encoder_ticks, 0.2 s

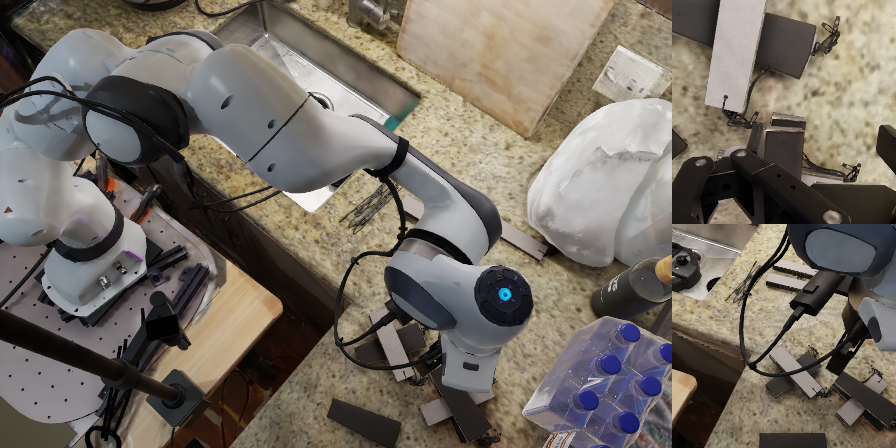R joints -46 41 -37 -87 29 119 20, 676 193 234, -1 1 -100, 32 95 1, 79. Camera 627 -63 1157, -24 33 -91, 81 59 0
1526,2518,1629,1055,2375,3398,2271,79

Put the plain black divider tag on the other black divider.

1431,2615,1632,1226,2391,3326,2291,79
